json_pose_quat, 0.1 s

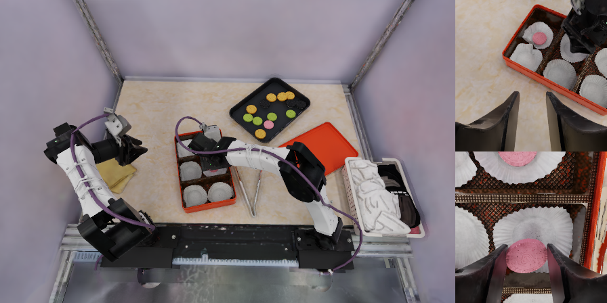R 273 95 53, 49 13 -86, 23 -97 -2, 43. L 236 313 253, 62 -69 -39, -75 -67 -1, 29. Camera -149 42 932, 48 0 -88, 2 -100 1
{"right": {"position": [0.273, 0.095, 0.053], "rotation": [0.041, -0.958, -0.106, -0.262], "gripper": 0.043}, "left": {"position": [0.236, 0.313, 0.253], "rotation": [0.223, 0.758, -0.342, 0.508], "gripper": 0.029}}

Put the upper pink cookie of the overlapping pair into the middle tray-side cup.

{"right": {"position": [0.275, 0.088, 0.032], "rotation": [0.027, -0.962, -0.110, -0.248], "gripper": 0.033}, "left": {"rotation": [0.224, 0.758, -0.342, 0.509], "gripper": 0.030}}
